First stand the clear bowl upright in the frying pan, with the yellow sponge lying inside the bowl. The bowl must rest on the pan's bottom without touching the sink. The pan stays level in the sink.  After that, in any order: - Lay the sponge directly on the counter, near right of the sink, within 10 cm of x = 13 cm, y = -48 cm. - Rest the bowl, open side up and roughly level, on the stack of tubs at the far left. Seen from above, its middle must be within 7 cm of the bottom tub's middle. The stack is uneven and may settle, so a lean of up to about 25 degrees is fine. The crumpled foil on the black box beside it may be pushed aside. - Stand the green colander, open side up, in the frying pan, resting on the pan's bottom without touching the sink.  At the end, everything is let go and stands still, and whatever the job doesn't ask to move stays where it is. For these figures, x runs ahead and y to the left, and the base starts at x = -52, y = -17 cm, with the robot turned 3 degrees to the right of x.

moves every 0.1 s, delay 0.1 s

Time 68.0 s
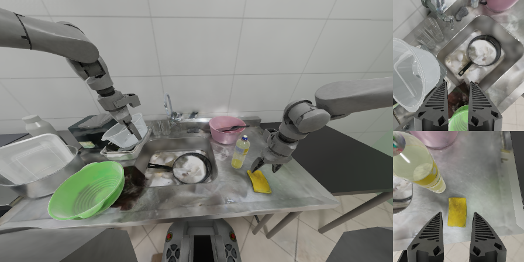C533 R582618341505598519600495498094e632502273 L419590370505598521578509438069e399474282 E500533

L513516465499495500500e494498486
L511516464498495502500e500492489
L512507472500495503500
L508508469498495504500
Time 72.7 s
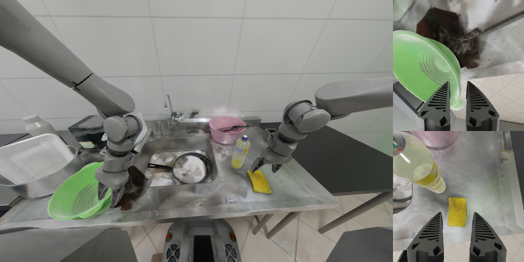C533 R582618341505598519600495498094e632502273 L410620304460589477589531467042e428467301 E500533

L500501501500501499467
L500500500500500500492
L500500500500500500495
L500500500500500500496
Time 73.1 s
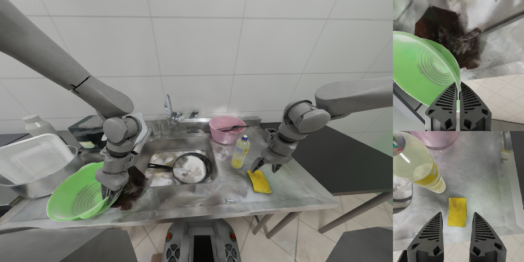C533 R582618341505598519600495498094e632502273 L410621303461589477589531467005e426468300 E500533

hold
L503488497
L507477494
L508473492
L507476494
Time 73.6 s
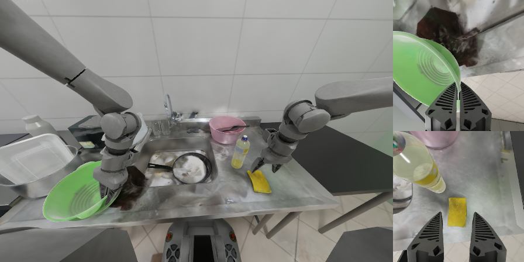C533 R582618341505598519600495498094e632502273 L412614302461589476589530467005e427464297 E500533

L504486497
L501494499
L500498499
L500499498
